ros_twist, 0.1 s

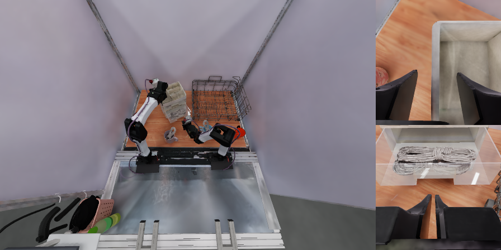R 310 8 110, 90 43 -10, 43 -90 0, 5. L 481 209 252, 77 36 -53, 42 -91 0, 60. Camera -164 3 936, 47 -4 -88, -4 -100 2

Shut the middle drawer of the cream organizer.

right_twist: {linear: {x: 0.006, y: -0.006, z: -0.007}, angular: {x: -0.01, y: 0.00, z: -0.04}}
right_gripper: {position: 0.004}
left_twist: {linear: {x: 0.000, y: 0.000, z: 0.000}, angular: {x: 0.00, y: 0.00, z: 0.00}}
left_gripper: {position: 0.056}
